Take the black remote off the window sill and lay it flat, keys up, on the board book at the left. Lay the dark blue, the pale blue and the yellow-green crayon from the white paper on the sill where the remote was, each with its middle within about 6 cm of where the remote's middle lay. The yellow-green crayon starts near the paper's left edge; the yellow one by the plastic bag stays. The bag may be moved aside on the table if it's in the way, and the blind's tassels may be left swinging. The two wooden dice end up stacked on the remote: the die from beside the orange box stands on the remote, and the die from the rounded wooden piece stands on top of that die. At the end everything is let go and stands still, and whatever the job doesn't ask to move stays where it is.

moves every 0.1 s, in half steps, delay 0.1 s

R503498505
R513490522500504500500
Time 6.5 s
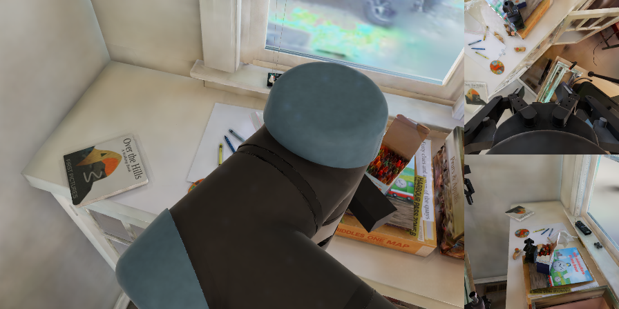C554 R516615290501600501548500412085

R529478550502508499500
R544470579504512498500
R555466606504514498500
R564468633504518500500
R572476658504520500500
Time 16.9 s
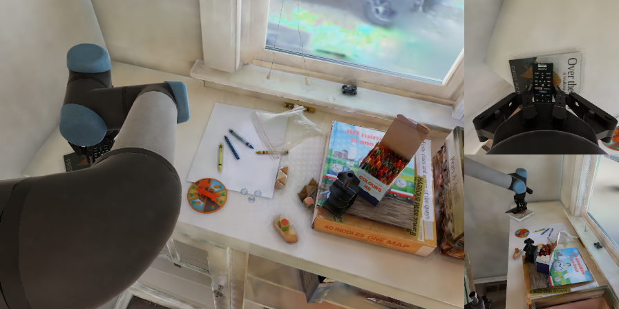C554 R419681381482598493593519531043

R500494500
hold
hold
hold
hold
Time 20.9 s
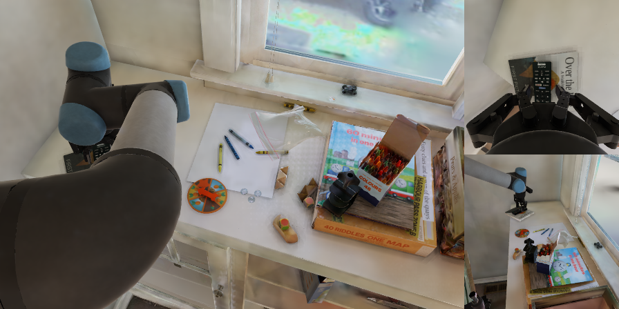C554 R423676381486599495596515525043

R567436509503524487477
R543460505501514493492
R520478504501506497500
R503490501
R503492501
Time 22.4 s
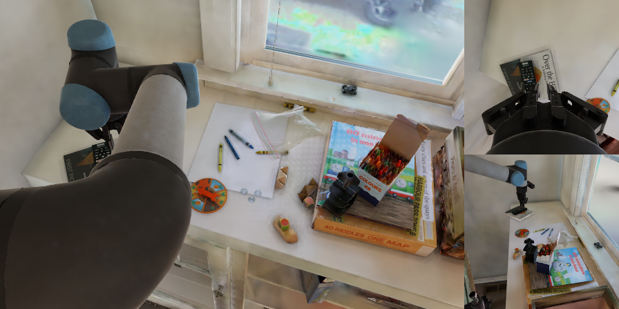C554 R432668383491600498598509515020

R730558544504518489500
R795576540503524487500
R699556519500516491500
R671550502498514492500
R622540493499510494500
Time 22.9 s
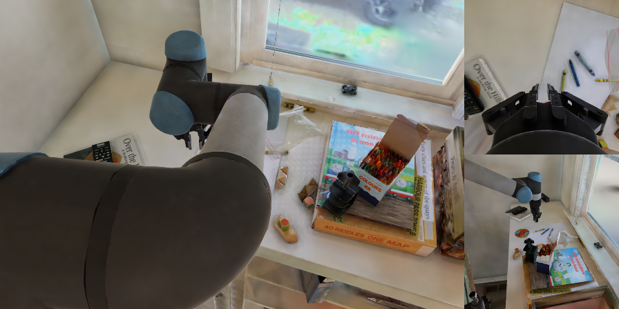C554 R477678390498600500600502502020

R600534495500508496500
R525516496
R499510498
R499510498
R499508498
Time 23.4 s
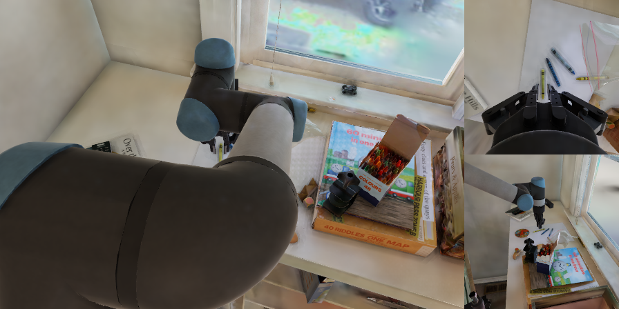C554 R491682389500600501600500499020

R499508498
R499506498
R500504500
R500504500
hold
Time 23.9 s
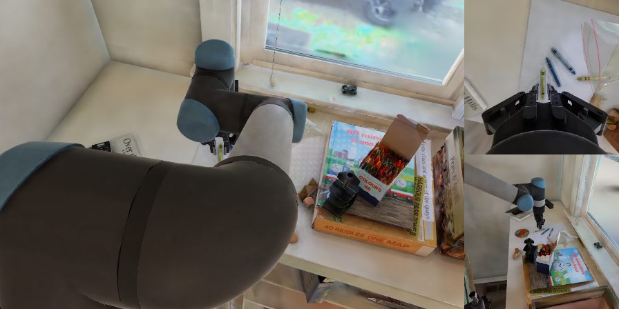C554 R491683389500600500600500499020

hold
hold
hold
hold
hold
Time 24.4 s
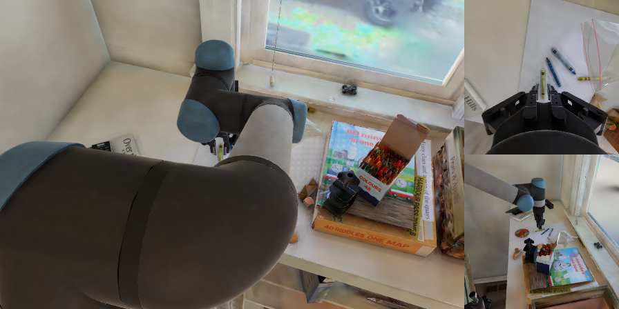C554 R491683389500600500600500499020

hold
hold
hold
hold
hold
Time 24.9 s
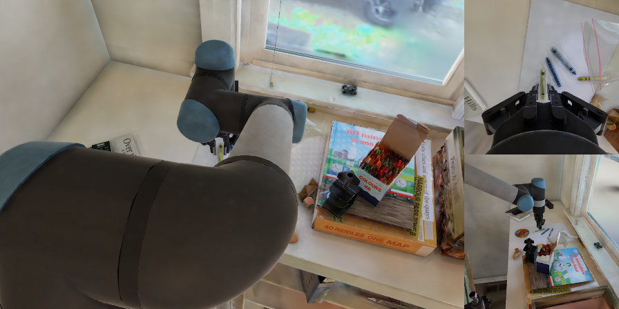C554 R491683389500600500600500499020

hold
hold
hold
hold
hold
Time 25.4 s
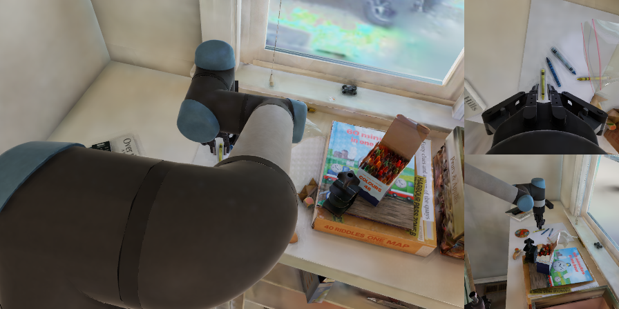C554 R491683389500600500600500499020

hold
hold
hold
R497508499
R495518498500502500500
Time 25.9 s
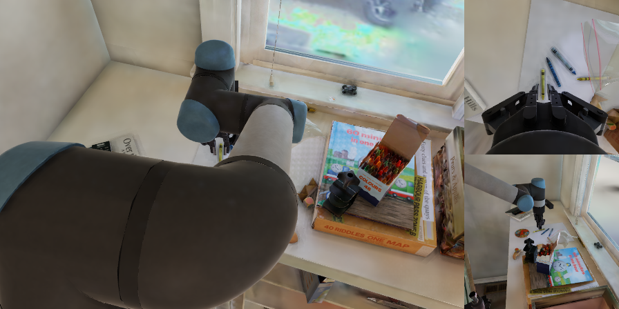C554 R491683389500600500600500499020

R496526497
R497528499
R500520500
R500512500
hold
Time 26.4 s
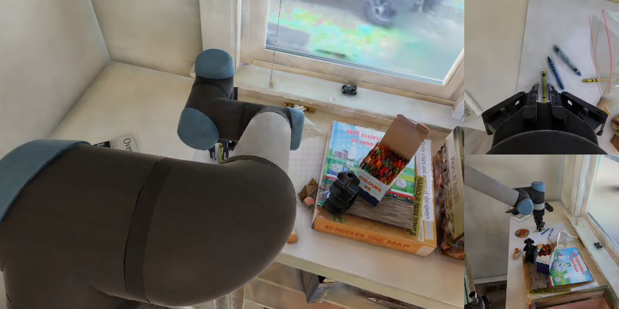C554 R491688389500600500600500498020

hold
hold
hold
R500500500500500500480
R500500500500500500480
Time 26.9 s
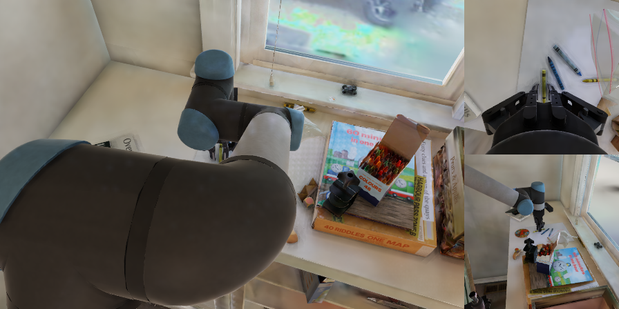C554 R491688389500600500600500498020

R500500500500500500480
R500500500500500500493
R500500500500500500493
R500500500500500500493
hold
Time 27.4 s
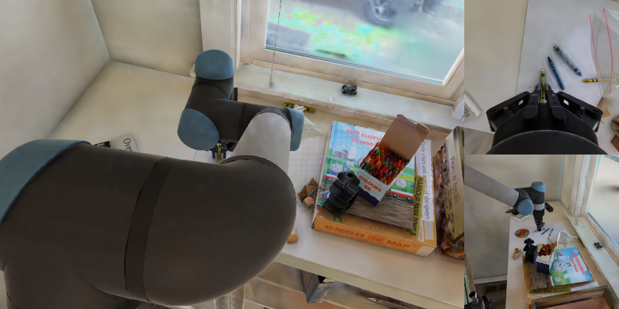C554 R491688389500600500600500498008

hold
hold
hold
R508486503
R516470505
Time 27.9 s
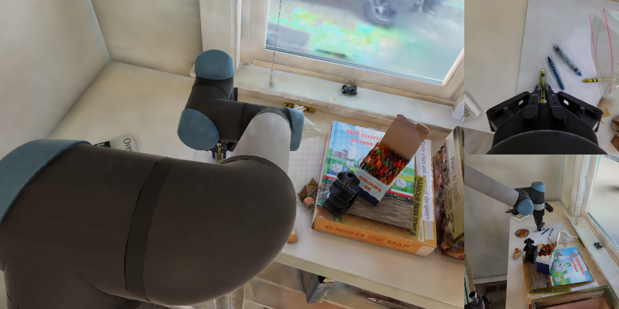C554 R491688389500600500600500498008

R540450513501516502493
R559436520506532504493
R578426526510544506493
R583422528510544506493
R589420530508544507493
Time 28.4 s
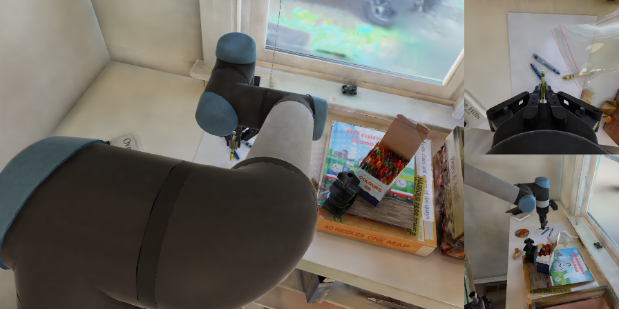C554 R504676393497600504597504475008

R589418530510544506493
R589418530510544506493
R589418530510544506493
R580428525510544506493
R570438523510544506493
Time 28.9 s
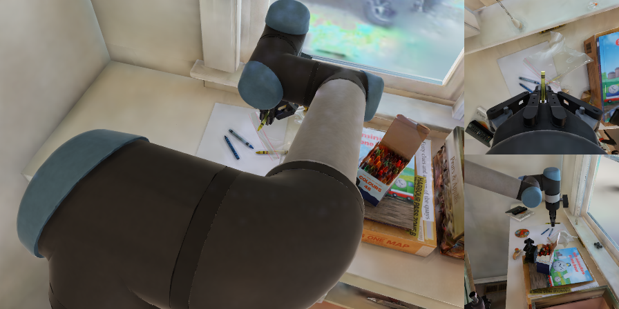C554 R522662398495599511584510447007

R540460513506528504493
R517474507504512503493
R500490500
R500490500
R502490499
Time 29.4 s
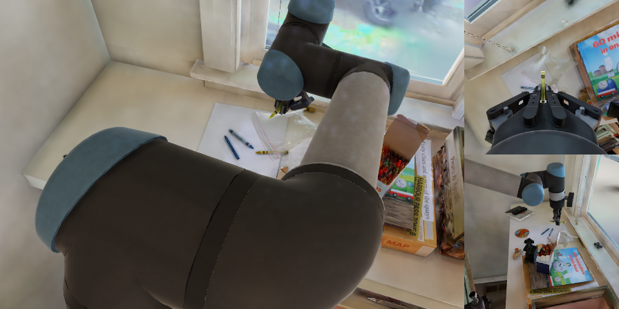C554 R528657401494599515574514434007

R502490499
R500492500
R500496500
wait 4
R503500505500504500493
R508502521502512499493
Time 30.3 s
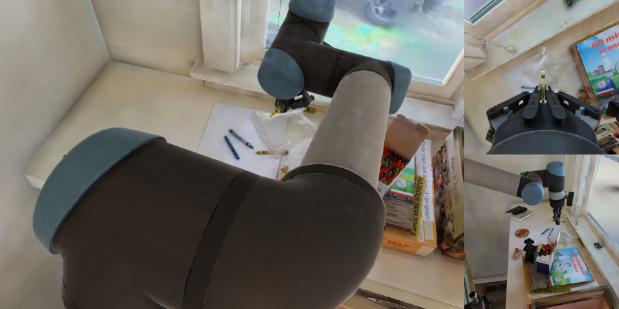C554 R529655401494599515574515434007

R515506539503522501493
R522512558505534502493
R529518572506542504493
R533522584507550505493
R536526589508556507493
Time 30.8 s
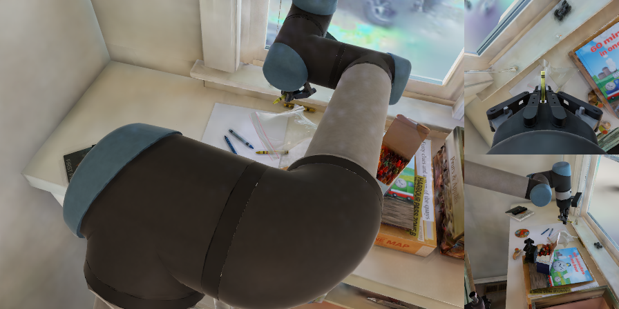C554 R534656414497598521553519418007

R535530592511558508493
R533534589511558508493
R529536584511556508493
R525534577510554511493
R522534567510548511493
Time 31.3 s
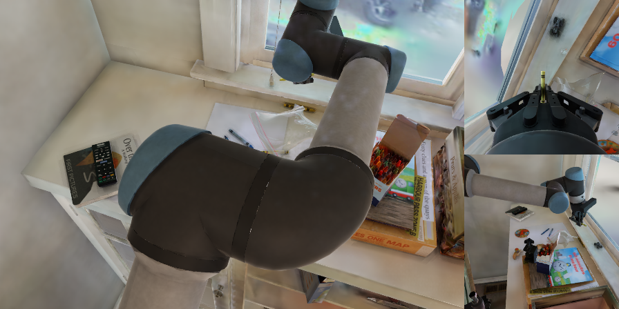C554 R542660432502596529514529405007

R518532554507540510493
R512528538506530508493
R505522524504518504493
R501518511501508502493
R497514504
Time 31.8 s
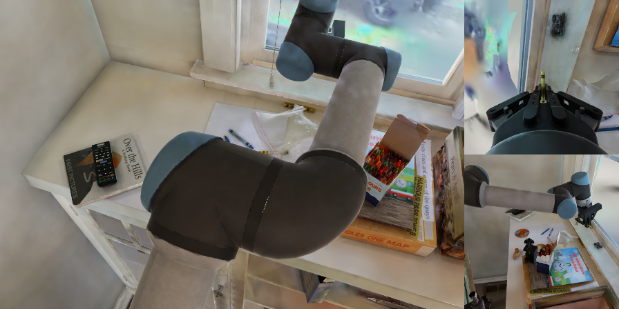C554 R545664442505594534487535407007

R496512502
R496512502
R498512501
R498510501
R498506501
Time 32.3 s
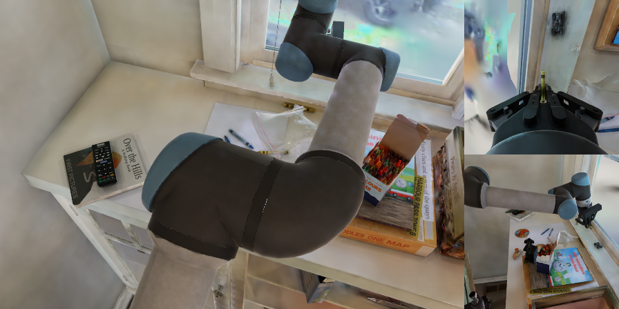C554 R545665442505594534487534407007

hold
hold
hold
R500510500
R500520500
R500520500
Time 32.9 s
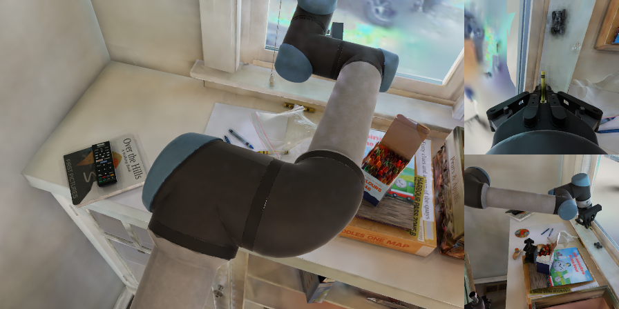C554 R545667442505594533487534407007

R499514498
R499506498
hold
R500498500500500500514
R500498500500500500508
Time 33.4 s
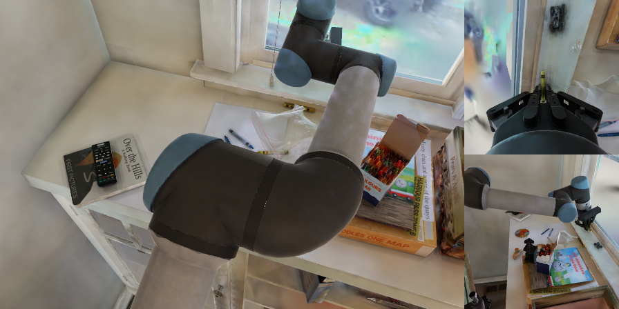C554 R545669442505594533487534407007

R500498500500500500508
hold
hold
hold
hold
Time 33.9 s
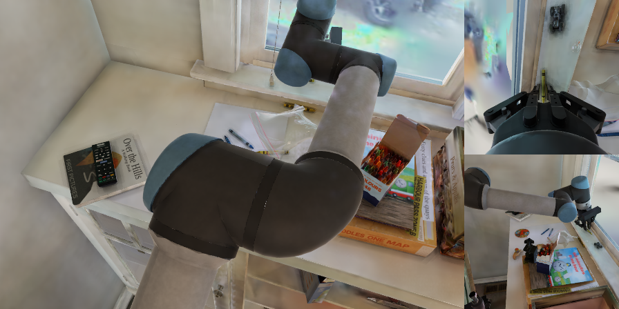C554 R545668442505594533487533407015

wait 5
R500484491
R497468481
R494444452497516504506
R493432428492532506506
R494428416488542508505
R495434422488542508500
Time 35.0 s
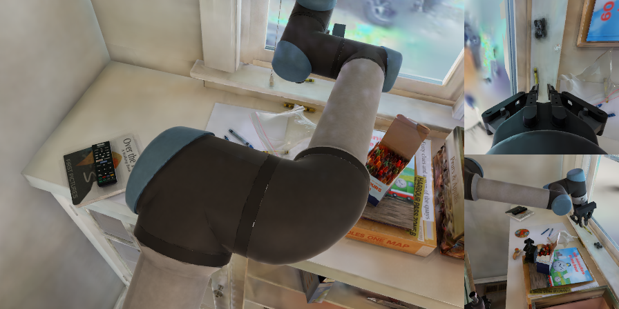C554 R543658431506596528472528408021

R497460454494526505500
R501480479497512504500
R504496498
R504498498
R504498500
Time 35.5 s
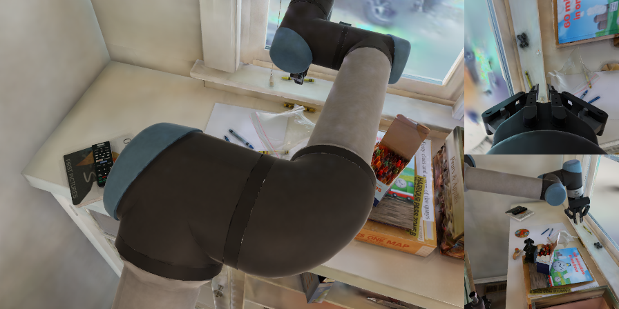C554 R542653425507597524461525411020

R504498500
R503498501
hold
hold
hold
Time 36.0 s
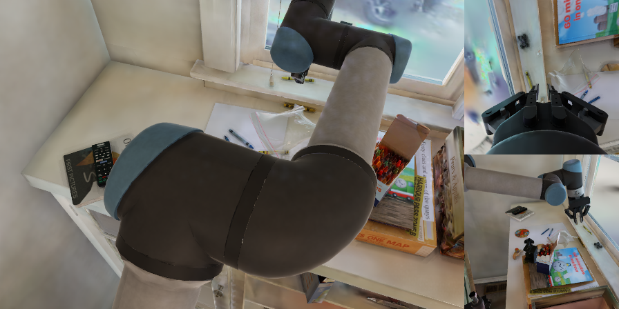C554 R543653425507597524460525412020

hold
R494504496500502500500
R477518489497510504500
R450534480495520507500
R425548470492532511500
R403558459488540513500
R394564448487546513500
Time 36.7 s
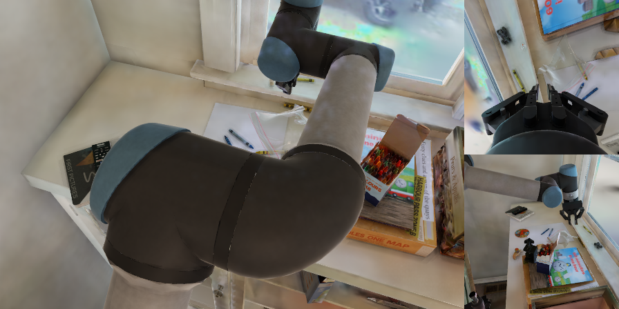C554 R531662420504598518444517419020

R386568438486548512500
R386568432485550510500
R391564429484548508500
R403556430486544507500
R418546434488538504500
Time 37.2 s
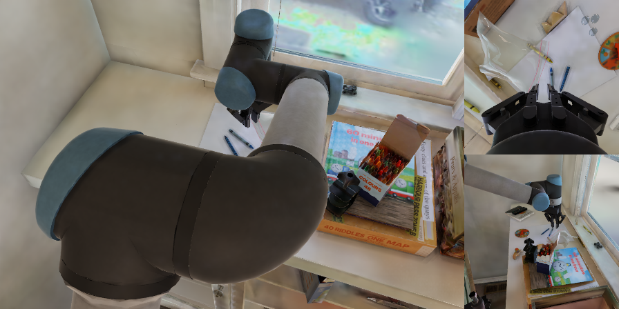C554 R507678404500600504416502445020

R436534447492530502500
R459518467496518500500
R480504487497508499500
R494496496
R497496499
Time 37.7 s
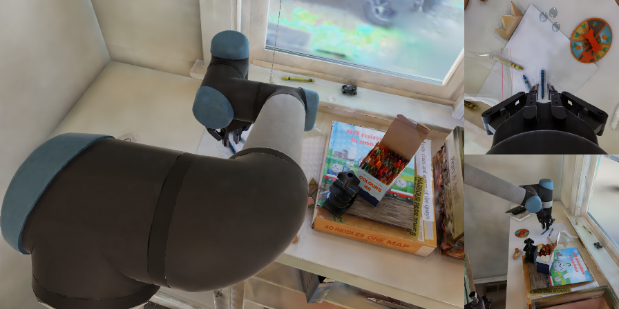C554 R498683397500600499409500458020

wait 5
R501508502
R504516504
R504526503
R503530501
R502526499
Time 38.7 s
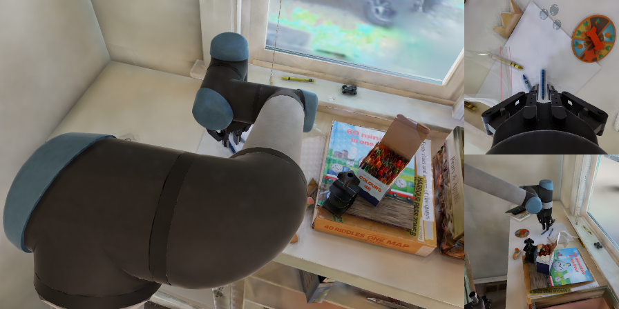C554 R498686397500600500409500458020

R502518499
R501512497
R501510497
R501510497
R502510499
R502510499500500500479
R502506499500500500479
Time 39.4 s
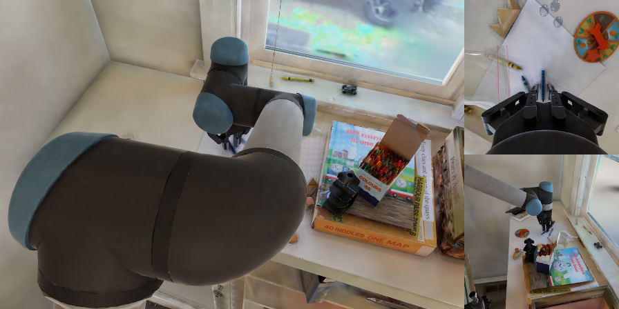C554 R498688397500600500409500458020

R502502499500500500480
R500500500500500500493
R500500500500500500493
R500500500500500500493
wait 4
R509486500
R516474501
R539452503502484499493
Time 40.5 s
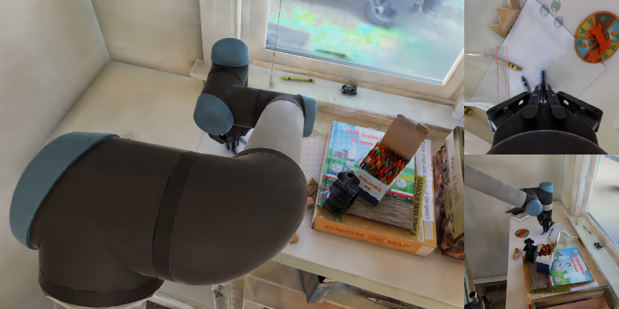C554 R499687397500600500409500458007

R557440503505468497493
R576430505509456496493
R583428505508456494493
R586426506508456494493
R588424505508456494493
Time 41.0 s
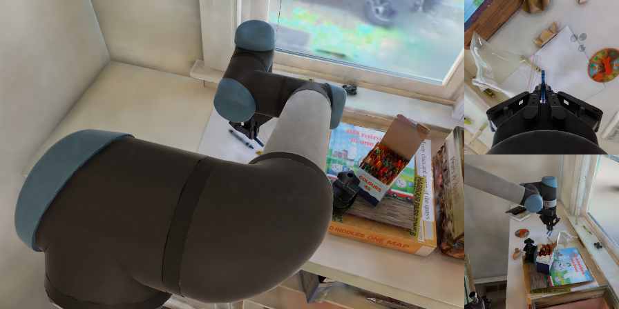C554 R516673398503600504426505433007

R578432504511456495493
R569440504511456495493
R538462504507472496493
R515480504504488498493
R499490503
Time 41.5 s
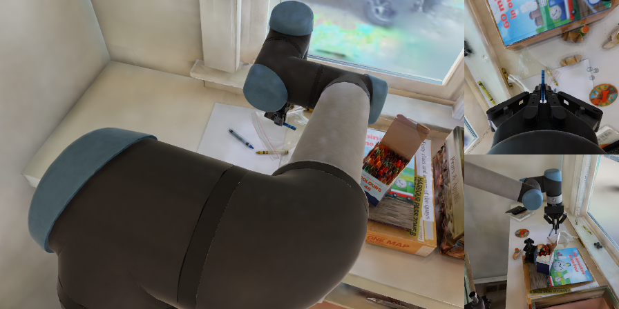C554 R528664398504599510447510416007

R499492503
R501492502
R501492502
R500494500
R498496501
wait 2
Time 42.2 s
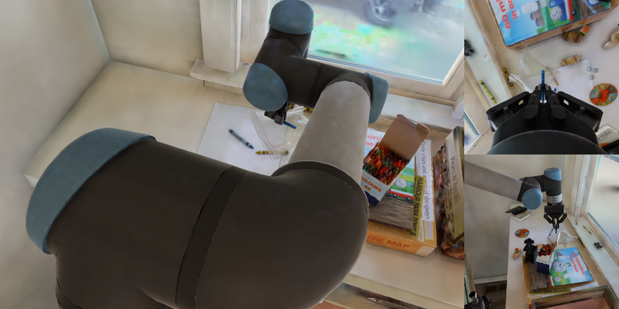C554 R528663398504599510447511416007

hold
R504498507
R512498530500494500493
R525498559502486499493
R538504584502476499493
R545508598504472498493
R550514605503468496493
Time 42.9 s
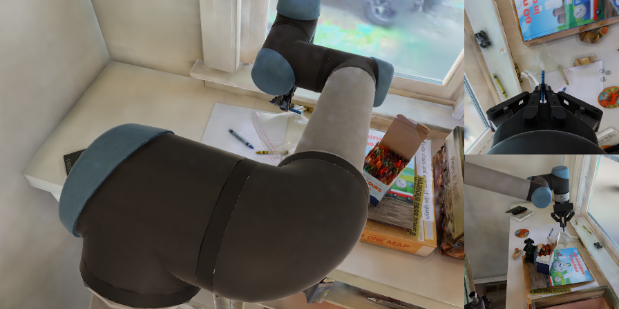C554 R534661413503599513458514410007

R549518603503468496493
R546524593503468496493
R539526579503470496493
R533528562503474496493
R525526546501480497493
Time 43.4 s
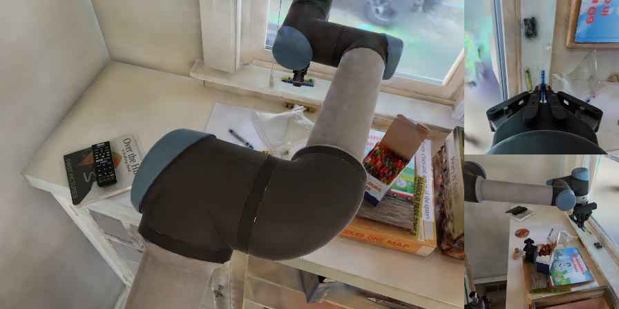C554 R544663434503598518481519404007

R517522525500488500493
R509518509
R504516498
R501514497
R501514497
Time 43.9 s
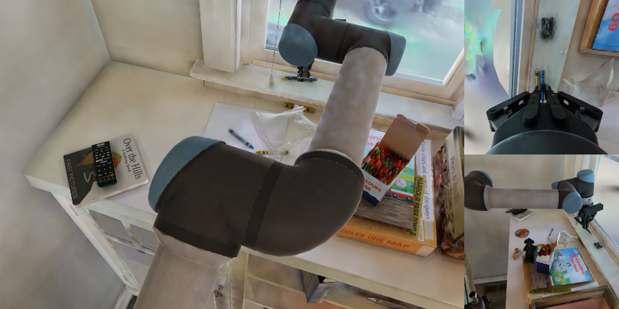C554 R545665437503598519487519403007

R502510499
R501512497
R501508497
R501506497
hold
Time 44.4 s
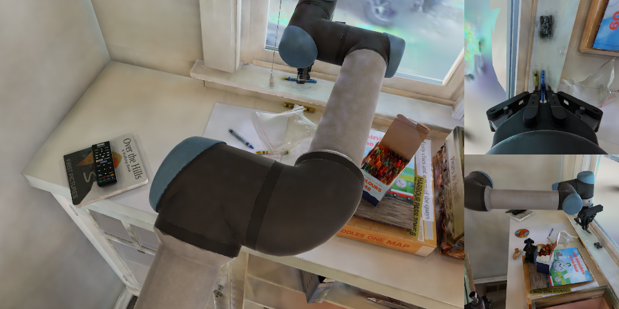C554 R546666437502598518486519403007

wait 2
R501510502
R501520502
R500520500
R499514498
R499506498
hold
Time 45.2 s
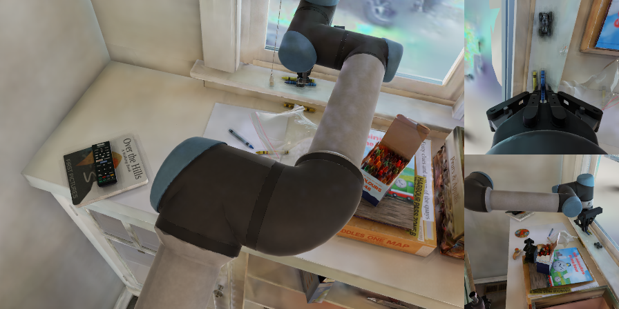C554 R546669437502598518486519403007

R500500500500500500514
R500500500500500500508
R500500500500500500508
hold
hold
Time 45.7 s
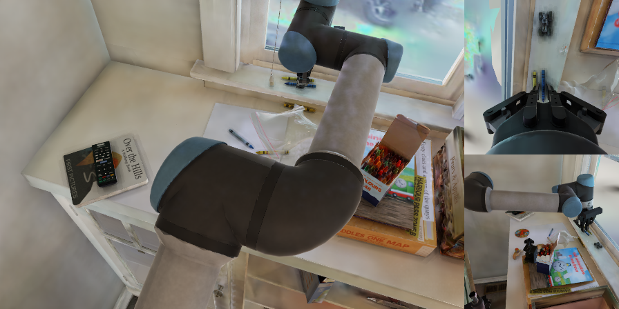C554 R546669437502598518486519403016

hold
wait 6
R500484491
R497468481
R494444452496516502506
R489430429493532504506
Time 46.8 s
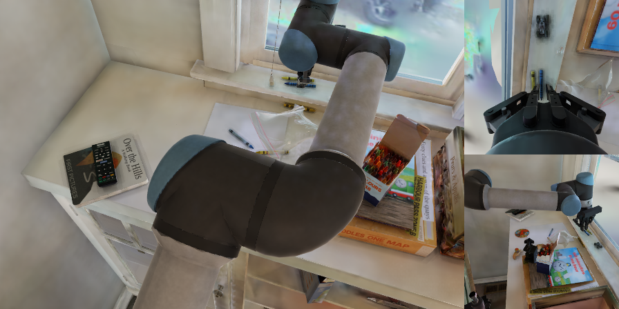C554 R545665433502598517485518403015

R490428418489544505505
R490434422489542505500
R495458453493526504500
R497478481498512501500
R500494500
